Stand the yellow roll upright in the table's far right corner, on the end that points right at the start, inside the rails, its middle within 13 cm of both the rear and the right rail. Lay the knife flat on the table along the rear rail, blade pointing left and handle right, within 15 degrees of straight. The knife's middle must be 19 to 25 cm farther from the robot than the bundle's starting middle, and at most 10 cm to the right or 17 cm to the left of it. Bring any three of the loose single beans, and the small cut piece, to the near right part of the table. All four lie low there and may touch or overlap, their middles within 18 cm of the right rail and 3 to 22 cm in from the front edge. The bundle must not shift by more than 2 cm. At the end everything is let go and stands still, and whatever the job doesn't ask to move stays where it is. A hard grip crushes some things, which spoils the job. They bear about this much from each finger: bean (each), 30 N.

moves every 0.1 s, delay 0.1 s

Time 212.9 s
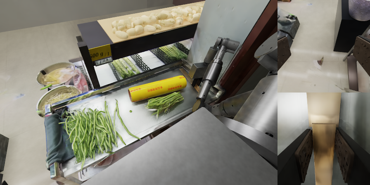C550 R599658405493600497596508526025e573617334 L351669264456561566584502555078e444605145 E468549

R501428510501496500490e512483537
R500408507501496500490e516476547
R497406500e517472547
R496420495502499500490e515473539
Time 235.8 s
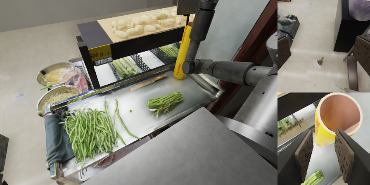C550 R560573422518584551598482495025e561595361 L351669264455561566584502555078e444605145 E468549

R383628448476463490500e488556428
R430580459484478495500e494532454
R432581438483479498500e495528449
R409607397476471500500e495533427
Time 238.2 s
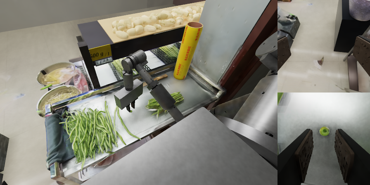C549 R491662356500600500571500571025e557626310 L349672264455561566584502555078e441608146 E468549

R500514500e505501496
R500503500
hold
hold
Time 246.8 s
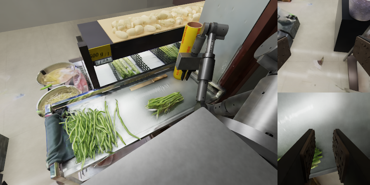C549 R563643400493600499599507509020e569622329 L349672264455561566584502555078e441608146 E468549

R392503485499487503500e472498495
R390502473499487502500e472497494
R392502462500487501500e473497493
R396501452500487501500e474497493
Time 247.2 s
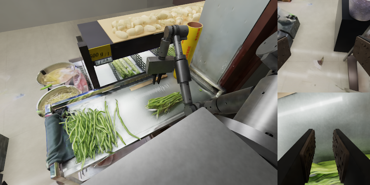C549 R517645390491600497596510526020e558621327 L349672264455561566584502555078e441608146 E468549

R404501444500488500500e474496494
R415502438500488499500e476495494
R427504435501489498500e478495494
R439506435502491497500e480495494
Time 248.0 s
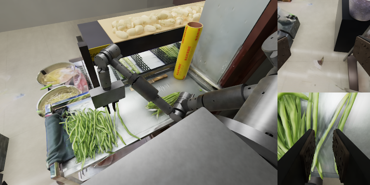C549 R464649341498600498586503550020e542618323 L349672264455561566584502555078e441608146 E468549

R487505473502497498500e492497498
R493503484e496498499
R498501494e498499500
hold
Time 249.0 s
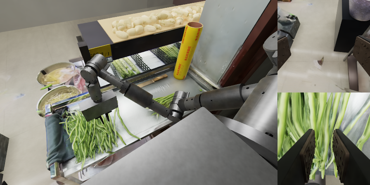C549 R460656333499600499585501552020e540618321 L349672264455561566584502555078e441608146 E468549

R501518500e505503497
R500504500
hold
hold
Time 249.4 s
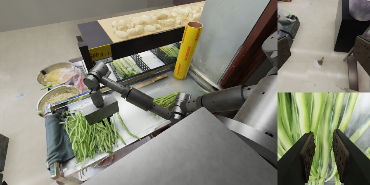C549 R460661333501600499585500553020e542619320 L349672264455561566584502555078e441608146 E468549

hold
R500500500500500500495
R500500500500500500495
R500500500500500500494
R500500500500500500494
R500500500500500500495
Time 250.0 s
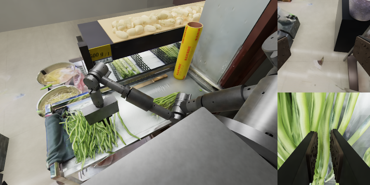C549 R460661334500600499585500553012e542619320 L349672264455561566584502555078e441608146 E468549

hold
hold
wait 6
R500490501e498498502
R502467504500501500500e490493507
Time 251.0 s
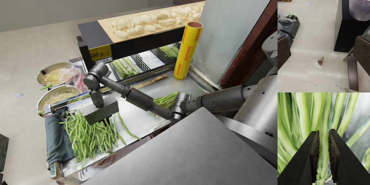C549 R460660333501600500585500553010e541618321 L349672264455561566584502555078e441608146 E468549

R505442506499501500500e483487513
R507430505e478483516
R509436503499501501500e480483514
R508457501e487488509
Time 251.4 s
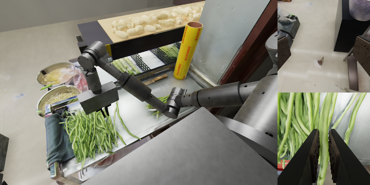C549 R464632335500600498585501552010e535613325 L349672264455561566584502555078e441608146 E468549

R504482501e495495504
R500497501
hold
hold
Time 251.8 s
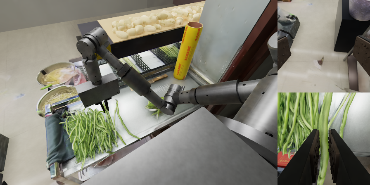C549 R464630335500600498585501552010e534612328 L349672264455561566584502555078e442608146 E468549

hold
R503501505499501500500e503501501
R515506519497503500500e512505505
R532511539494507500500e525509511
R552517556491510501500e539513515
R572520568491513501500e551515516
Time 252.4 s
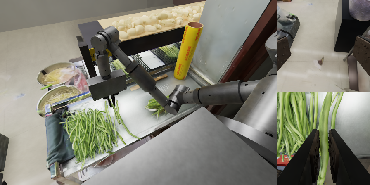C549 R476634350498599489589506545010e544615331 L349672264455561566584502555078e441608146 E468549

R592521574493515501500e562515516
R611519575495516501500e571512514
R626514570498516501500e577508510
R636505561501516499500e580502506
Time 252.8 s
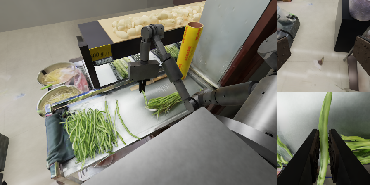C549 R520641381493598483596511524010e570619336 L349672264455561566584502555078e441608146 E468549

R639495549504515497500e580496503
R633485537507512497500e575490499
R619478525508509496500e567487496
R599475516507508495500e555485497
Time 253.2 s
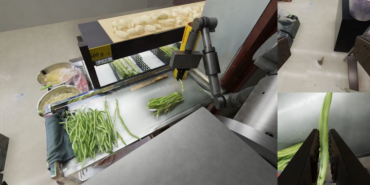C549 R580635398495600493600505506010e601616337 L349672265456561566584502555078e441608146 E468549

R573477509505505495500e541486497
R542485504503502497500e524491498
R516494501e509496499
R503499500
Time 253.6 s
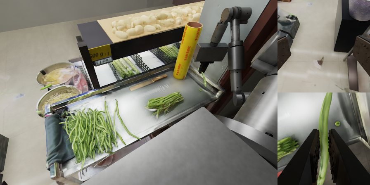C549 R596629401499600498600501503010e613613336 L349672264455561566584502555078e441608146 E468549

hold
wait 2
R501509502e502502495
R503531507501500499500e506505484
R507556508e510508472
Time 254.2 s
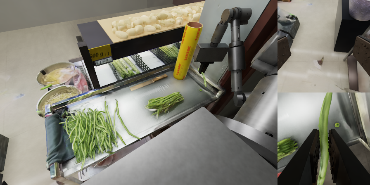C549 R596635403499600499600501503010e614614333 L349672264455561566584502555078e441608146 E468549

R509569504e512508465
R510566500500501499500e511506467
R508545497e507504477
R504519497e503502489
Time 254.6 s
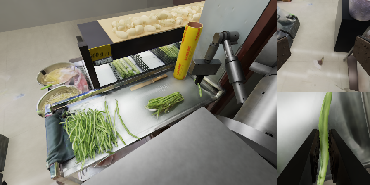C549 R600660403500600499600500503010e617616323 L349672264455561566584502555078e441608146 E468549

R501504499
hold
hold
hold
R500500500500500500511
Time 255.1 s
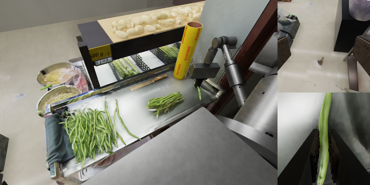C549 R599661402500600498600500503013e618617321 L349672264455561566584502555078e441608146 E468549

R500500500500500500511
hold
hold
hold
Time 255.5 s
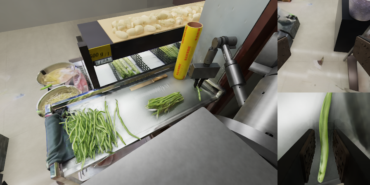C549 R599661402500600499600500503020e618616323 L349672264455561566584502555078e441608146 E468549

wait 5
R498493501e500499503
R496475503500501501500e500496513
R493453505e501491525
R491435505500500502500e501486535
R491426501499500502500e500482541
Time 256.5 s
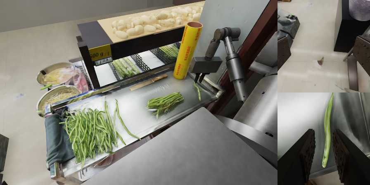C549 R597644403499600498600501503020e618613330 L349672264455561566584502555078e441608146 E468549

R493425496e500479540
R496433492e500480535
R498447491e500483527
R500467493e500488517
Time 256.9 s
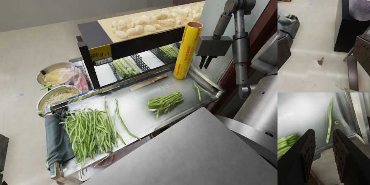C549 R595616401498600497600502502020e618606343 L349672264455561566584502555078e441608146 E468549

R500487497e500495507
R500498500
hold
hold
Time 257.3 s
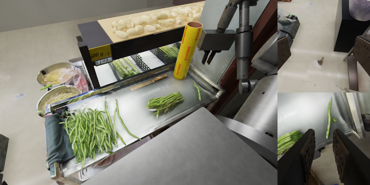C549 R595613400498600498600502502020e617605346 L349672264455561566584502555078e441608146 E468549

hold
R496502500499501500500e497501501
R485509500498502501500e490505501
R469519500496503502500e481510501
R452528499494504503500e471514501
R437533496493505504500e461517500
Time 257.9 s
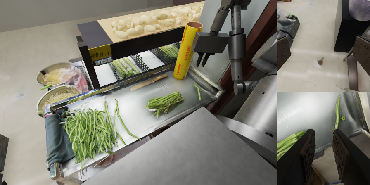C549 R583620400495600492600505497020e610608346 L349672264455561566584502555078e441608146 E468549

R422536492492505504500e453518499
R407537486492504503500e445518498
R395535477492503502500e438516496
R386531467492503501500e434512493
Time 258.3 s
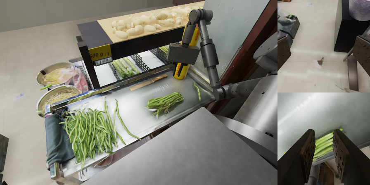C549 R540637392490597480599507486020e585615345 L349672264455561566584502555078e441608146 E468549

R381525456493502499500e431508490
R380519446496500497500e429503487
R384512436499499496500e430498483
R390506427501499496500e433494480
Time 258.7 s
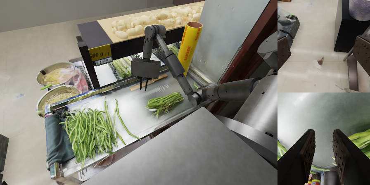C549 R491645369494597476599502484020e557616339 L349672264455561566584502555078e442608146 E468549

R400502423504499496500e438491477
R412499420506498496500e442488475
R425497421508498497500e449486474
R438496425510498498500e456486474
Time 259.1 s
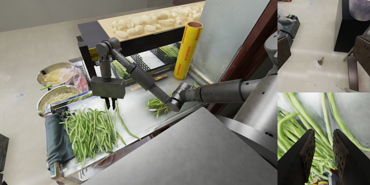C549 R459645340500599483599498484020e537612330 L349672264455561566584502555078e442608146 E468549

R451496431510498499500e463486476
R462497441509499500500e471487478
R472498453508499500500e477489481
R481498466506499501500e484492486
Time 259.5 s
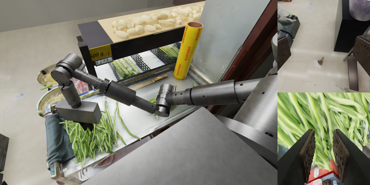C549 R443644314501600496599499485020e524608321 L349672264455561566584502555078e442608146 E468549

R489499480504499501500e492496492
R496500493e497498497
hold
hold
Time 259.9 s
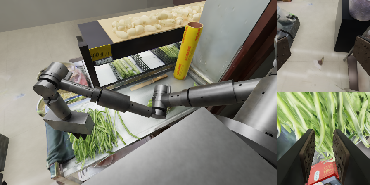C549 R440644309500600500599500486020e521607318 L349672264455561566584502555078e442608146 E468549

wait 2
R500507502500501500500e502502500
R499522506500502500500e507506500
R499526507e508507499
R501514504e504504499
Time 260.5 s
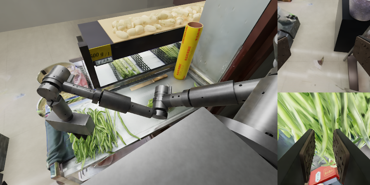C549 R439650311500600500599500484020e523607318 L349672264455561566584502555078e441608146 E468549

R501502501
hold
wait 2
R500501501500501500495
R500501501500501500495
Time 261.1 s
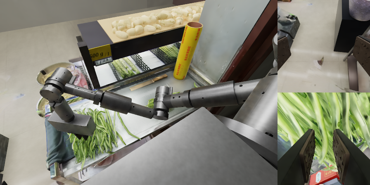C549 R439650311499600500599501484018e523608318 L349672264455561566584502555078e442608146 E468549

R500501500500500500494
R500501500500500500494
R501501501500500499495
R501501501500500499495
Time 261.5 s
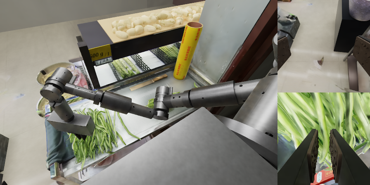C549 R438650311498600500599502484010e523608318 L349672264455561566584502555078e442608146 E468549

hold
hold
R502501500
R502501500
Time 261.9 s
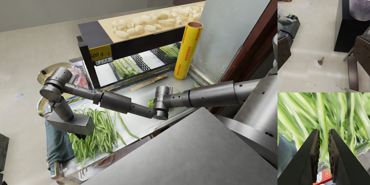C549 R438650311498600500599502483009e523608319 L349672264455561566584502555078e441608146 E468549

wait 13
R505481502499500500500e498497503
R513445505497499501500e493491508
R515438506497499502500e492490508
R507468503e495494504
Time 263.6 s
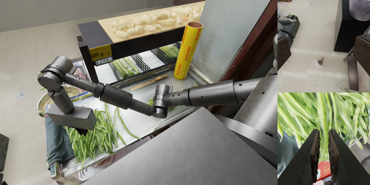C549 R443634313498600497599502484009e522606320 L349672264455561566584502555078e441608146 E468549

R502494501
hold
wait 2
R502500503499500500500e502501500
R509499511496501501500e507505502
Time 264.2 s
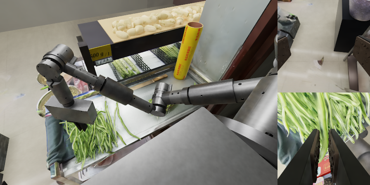C549 R444633313498600496599501484009e523606321 L349672264455561566584502555078e442608146 E468549

R518499524493501502500e516511505
R530501538490502503500e525516507
R543503551489504504500e534520507
R558506561490506505500e542523506
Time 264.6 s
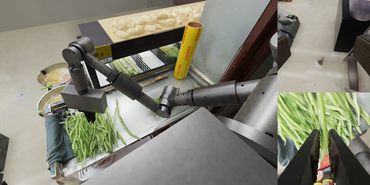C549 R459633332492598482598505481009e535613323 L349672264455561566584502555078e441608146 E468549

R575510568491508506500e550525505
R593513571494510506500e558524503
R610514568498511504500e563522500
R624512559501511502500e566518496
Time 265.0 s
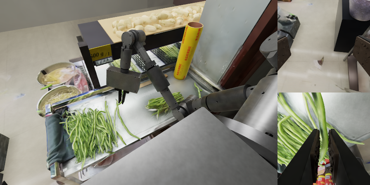C549 R499637360481596477594511468009e558622324 L349672264455561566584502555078e441608146 E468549

R633508547504511500500e568514493
R636503534506511497500e569509490
R632497520508509493500e566504488
R621490508508508491500e560500487
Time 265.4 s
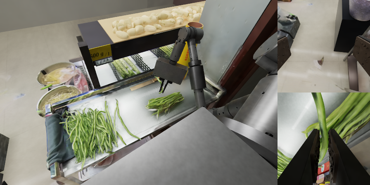C549 R548638373482598488590511458009e581625321 L349672264455561566584502555078e441608146 E468549

R604485500507506490500e553496487
R585484495507504491500e544495489
R561486493505503493500e532495489
R535491495502502495500e519496494
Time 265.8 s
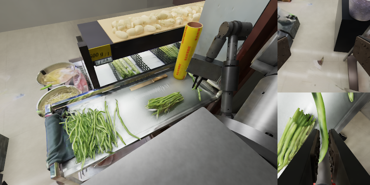C549 R584632372494600498588504453009e598624317 L349672264455561566584502555078e441608146 E468549

R513497498e507498498
R503499499
hold
hold
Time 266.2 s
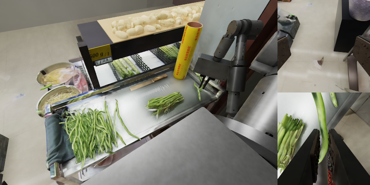C549 R587631372496600498588502453009e602624314 L349672264455561566584502555078e441608146 E468549

hold
R501507502e500501494
R503524505e499504480
R505544507501501499500e498505464
R508558504e497505454
R510562498500501498500e496503452
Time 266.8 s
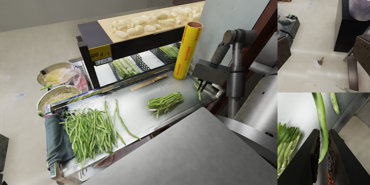C549 R590647375497600500588503452009e601625305 L349672264455561566584502555078e441608146 E468549

R510554494e496501459
R507535494500500498500e497500473
R503515496e499500489
R501503498
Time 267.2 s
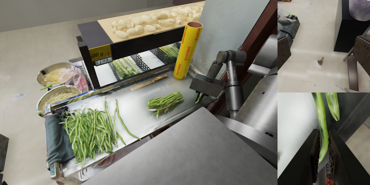C549 R593662373500600500587500452009e600625292 L349672264455561566584502555078e441608146 E468549

R500500500
hold
hold
R500500500500500500512
R500500500500500500512
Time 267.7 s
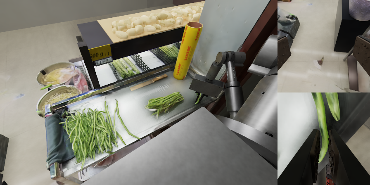C549 R593662373500600500588500452018e600625292 L349672264455561566584502555078e441608146 E468549

hold
hold
hold
hold
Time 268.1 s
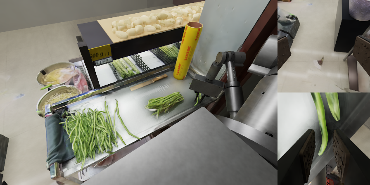C549 R593662373500600500588500452021e600625293 L349672264455561566584502555078e441608146 E468549

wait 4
R499492501e501500506
R495472501500499501500e503500518
R491452500500499502500e504500532
R491443498500499502500e505498539
R493448495500498501500e504497537
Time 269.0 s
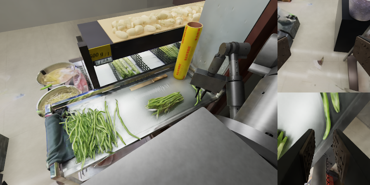C549 R589646372498600499589501453021e601625301 L349672264455561566584502555078e441608146 E468549

R496466495e502497525
R498486498e501499511
R500497500
hold
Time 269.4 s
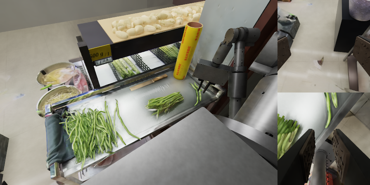C549 R588637371498600499589502455021e602625309 L349672264455561566584502555078e441608146 E468549

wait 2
R493502500499499501500e497501502
R475506499498497503500e489503503
R451509497496494505500e478505505
R427511493495490507500e467506508
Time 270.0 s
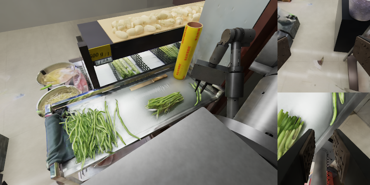C549 R579639370494600496591504458021e597626310 L349672264455561566584502555078e441608146 E468549

R408510487494487508500e458506508
R396507478494485508500e452504508
R389501468494482506500e448502507
R388494457496480505500e445499507
